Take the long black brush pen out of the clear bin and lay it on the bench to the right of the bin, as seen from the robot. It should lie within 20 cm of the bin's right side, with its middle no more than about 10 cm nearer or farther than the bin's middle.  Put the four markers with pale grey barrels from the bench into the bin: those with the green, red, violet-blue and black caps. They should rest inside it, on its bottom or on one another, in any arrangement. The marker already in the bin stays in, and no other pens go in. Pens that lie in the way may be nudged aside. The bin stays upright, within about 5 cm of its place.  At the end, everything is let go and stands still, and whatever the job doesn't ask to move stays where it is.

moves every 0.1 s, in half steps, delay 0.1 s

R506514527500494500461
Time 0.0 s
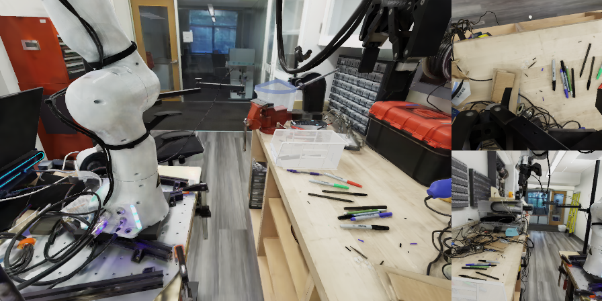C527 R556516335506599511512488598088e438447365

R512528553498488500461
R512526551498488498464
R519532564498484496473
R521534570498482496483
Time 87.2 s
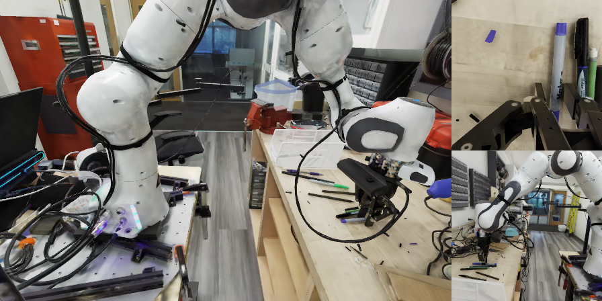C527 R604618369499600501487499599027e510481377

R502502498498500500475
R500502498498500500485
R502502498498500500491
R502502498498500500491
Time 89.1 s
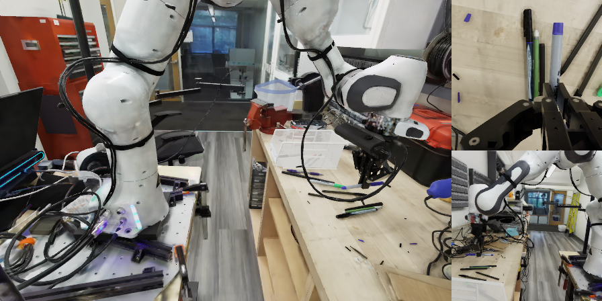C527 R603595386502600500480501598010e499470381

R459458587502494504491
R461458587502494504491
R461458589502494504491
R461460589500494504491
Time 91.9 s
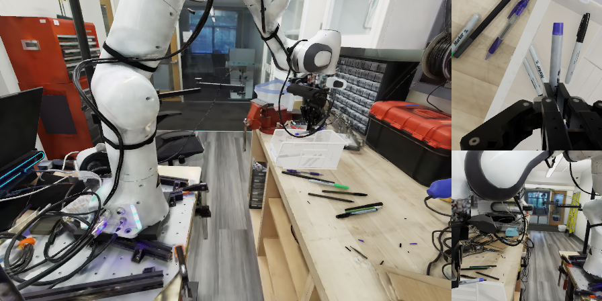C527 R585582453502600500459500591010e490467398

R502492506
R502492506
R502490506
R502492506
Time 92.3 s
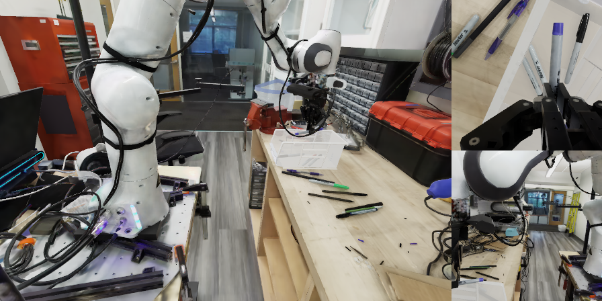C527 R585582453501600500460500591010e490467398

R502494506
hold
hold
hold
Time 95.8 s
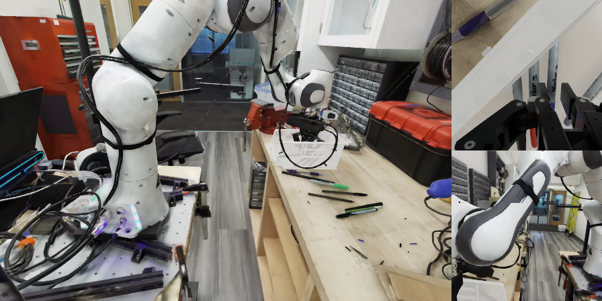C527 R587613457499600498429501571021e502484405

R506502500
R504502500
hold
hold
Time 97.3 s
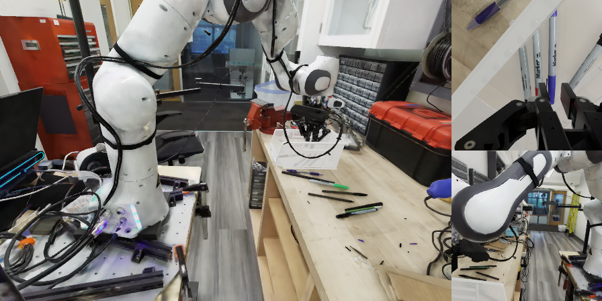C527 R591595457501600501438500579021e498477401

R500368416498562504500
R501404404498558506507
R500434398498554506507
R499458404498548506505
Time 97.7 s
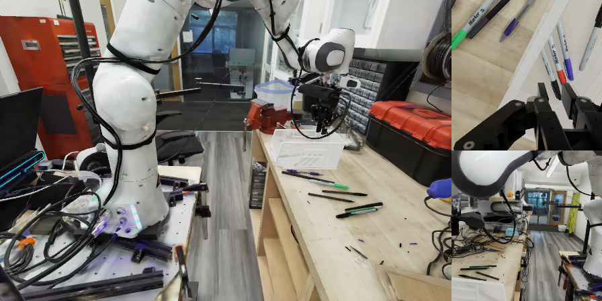C527 R595580447502600501458500591025e494470397

R499482404498546506500
R499496406500544506500
R499504410500544506500
R501518412500544506500
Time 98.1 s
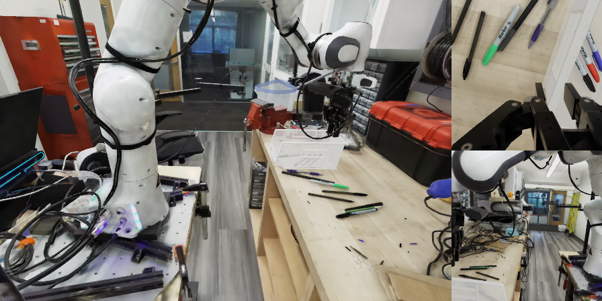C527 R600578433502600500477500597028e494468393

R502528416500546504500
R504536424502544504500
R507554432502544502500
R511566441500544502500
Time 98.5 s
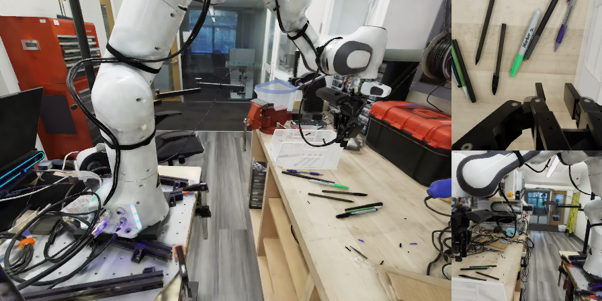C527 R602581421500600500496500600028e495469390

R510572451500542500500
R506556468500532500500
R502550480500530500500
R499542488500526500500
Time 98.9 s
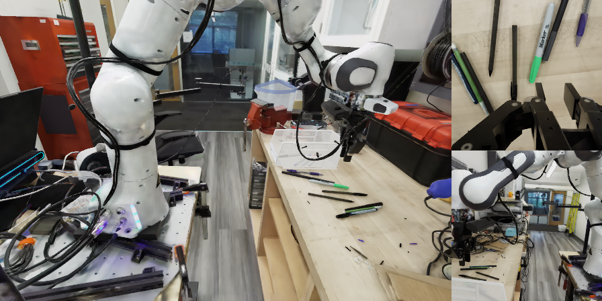C527 R604591413500600500512500599028e499472390

R499538492500526500500
R497534492500524500500
R497530492500520500500
R497524492500518500500
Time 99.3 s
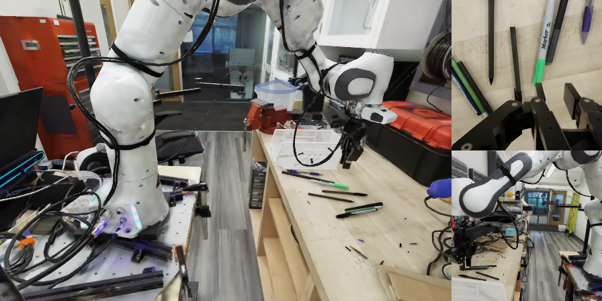C527 R604597412500600500521500598028e501474391

R496520494500516500500
R496520494500516500500
R496518494500516500500
R496518494500516500500
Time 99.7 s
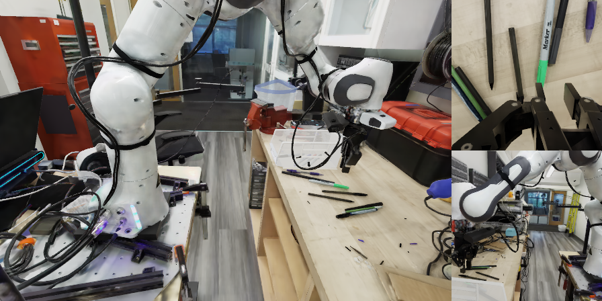C527 R605601411500600500526500597028e503476391

R496512496500514500500
R496506496500510500500
R494502498500510500500
R494500498500508500500
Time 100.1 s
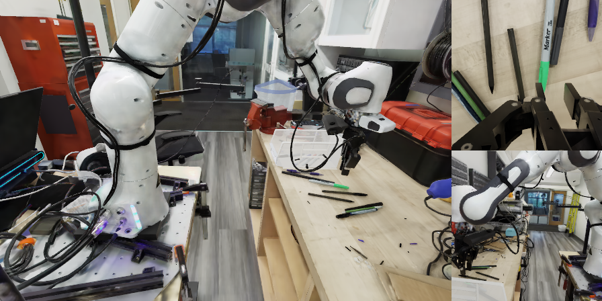C527 R605602411500600500528500596028e503477391

R494500498500508500500
R494500498500508502500
R494500498500506502500
R494500498
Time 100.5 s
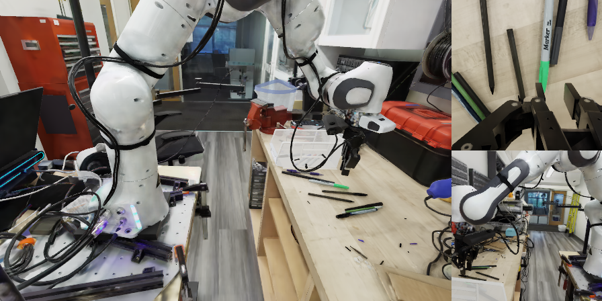C527 R605602411500600501530500595028e503477391

R494498500
R494498502
R496498502
R496498502
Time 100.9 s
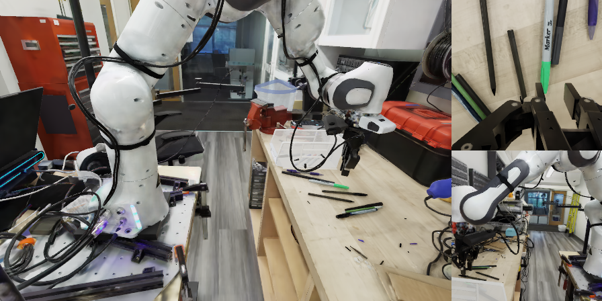C527 R605602410500600501531500595028e503477391

R496498502
R496498500
R496498500
R498498498
R498498500
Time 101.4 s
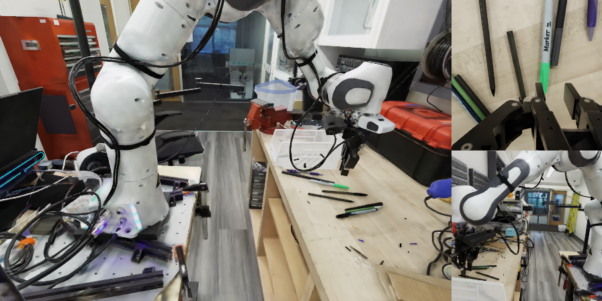C527 R604602411500600500531500595028e503477392

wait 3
R502522500
R504548498
R506566498
R508580499
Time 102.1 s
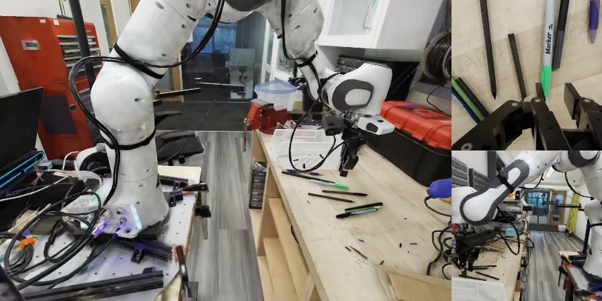C527 R603604410498600500532501595028e504478392

R514572501
R518558503500498494500
R522544506502498494500
R523534508502498494500
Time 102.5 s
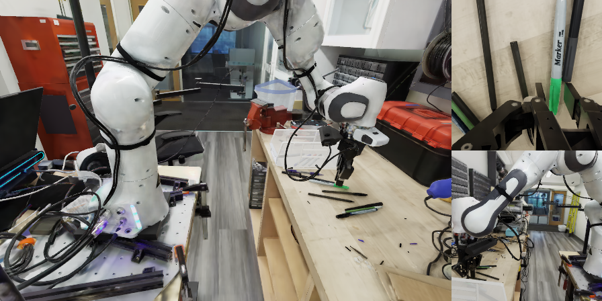C527 R602613409497600499532502595028e506481393

R523526508502498494500
R521522508502496494500
R518518501502504494493
R515516493502510494493
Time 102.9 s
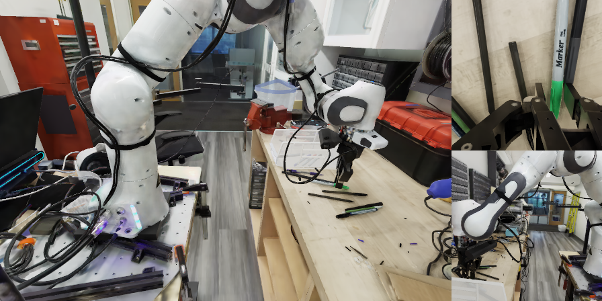C527 R602615409497600499532502595027e507483394

R511516487502516494494
R508516479500520494500
R505514482500516496500
R503512490500512496500
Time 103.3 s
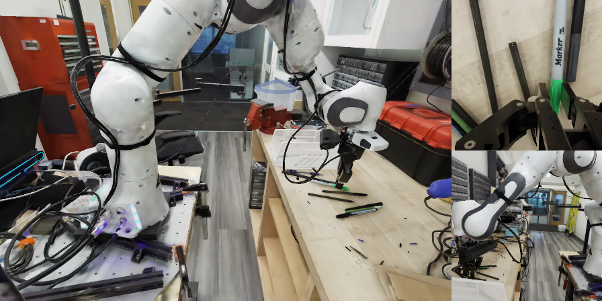C527 R602615408498600500539501592020e507483393

R496510502500506496500
R487510507500504494500
R479510512
R475506514
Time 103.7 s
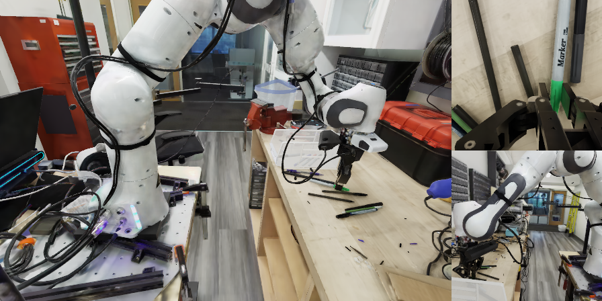C527 R601616408498600499542502591020e507482394

R475502512
R479498510
R479498508
R481498507
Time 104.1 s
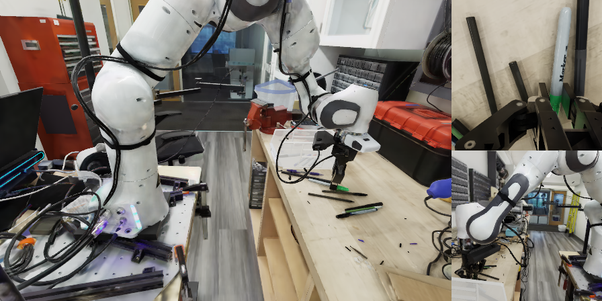C527 R598617409498600499542502591020e505481395

R481500507
R486498505
R490500503
R496498504
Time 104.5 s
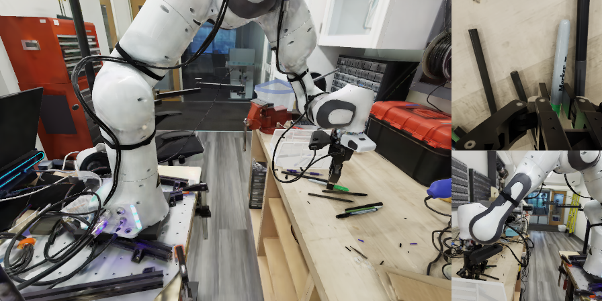C527 R595617410498600499542502591020e504480395

R498498502
hold
hold
hold
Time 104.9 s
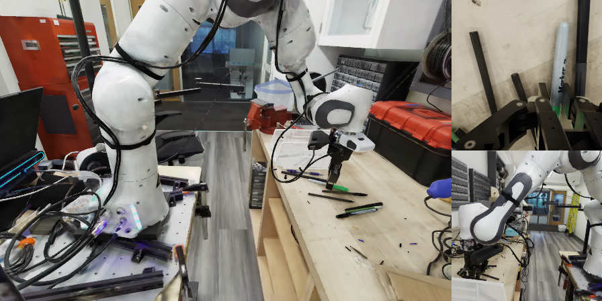C527 R595617410499600499542501591020e504480395

hold
hold
hold
hold
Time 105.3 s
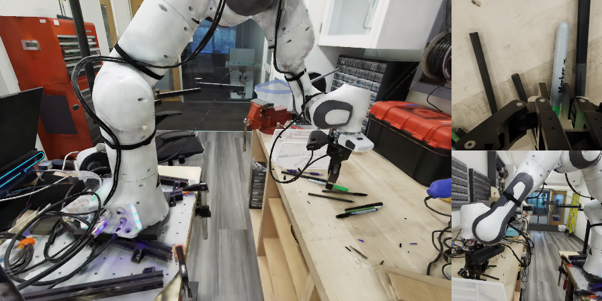C527 R595617410500600499543500590020e503479395

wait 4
R502504500
R502504500
R502504500500500502480
R502504498500500500480
R502504498500500500483
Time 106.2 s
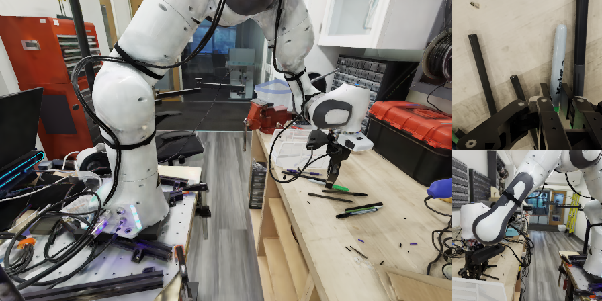C527 R595617411500600500543500590014e503479395

R502504498500500500490
R502504498500500500490
R502504498500500500490
R502504498
R502504500
R502504500
R502504500
R502480500
R502454500
R502416504500492500490
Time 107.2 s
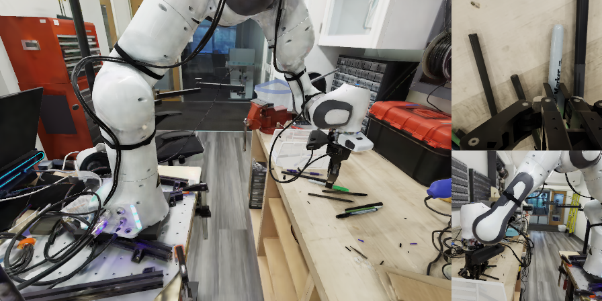C527 R595617411500600500543500590011e503478395

R497378508500486500490
R487358517498470502490
R476350526498456502490
R462364545496446500490
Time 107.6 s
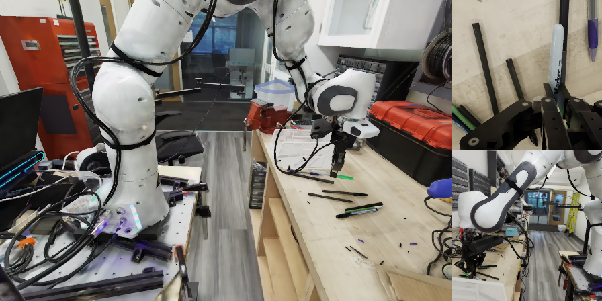C527 R597604413502600501537498593011e499473393

R453380561496442500490
R444410572496442500490
R442432576494444500490
R447452558494454502490
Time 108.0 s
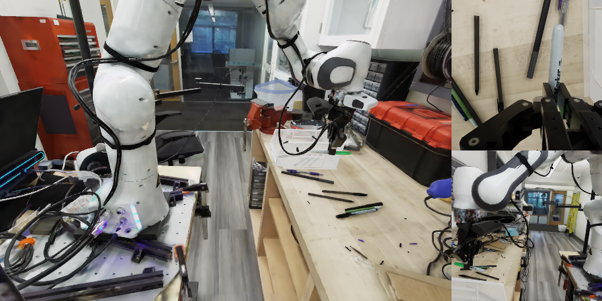C527 R594588424504600502513497599011e492466391

R449464558494456502490
R451470560494454500490
R456474553494458500490
R453476559496458500490
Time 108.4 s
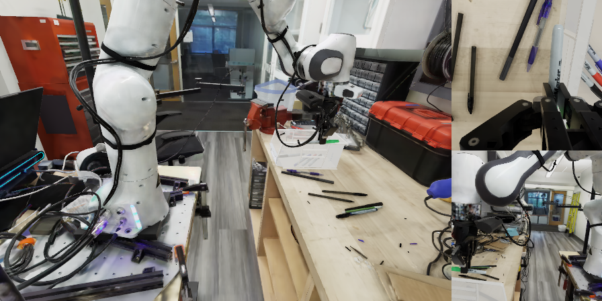C527 R589584435505600502493498600011e489464393

R455480559496458500490
R460480553496460498490
R469482534494470498490
R474482526494472498490
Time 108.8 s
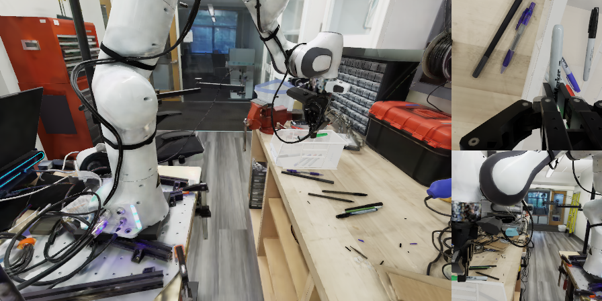C527 R584583447505600503475498597011e487464394

R478482522496474498490
R480482523496476498490
R482482521496478498490
R487482517496480498490
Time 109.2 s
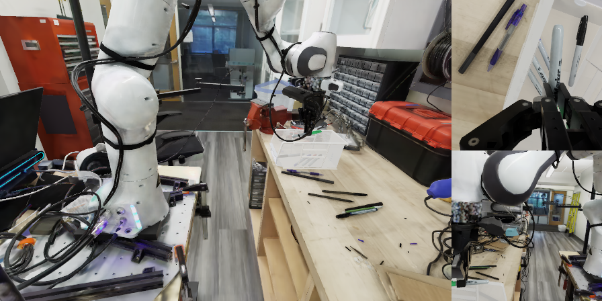C527 R582583450505600504468498595011e486464395

R489482515496482498490
R491482513496482496490
R491482513496482496490
R491482513496482496490
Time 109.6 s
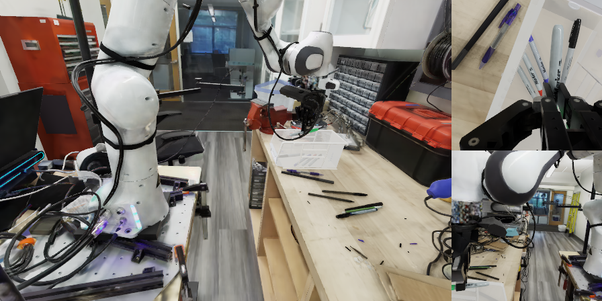C527 R580583453505600504463498593011e486464396

R493482510496486498490
R498482504496488498490
R500484498496490498490
R500484496496492498490
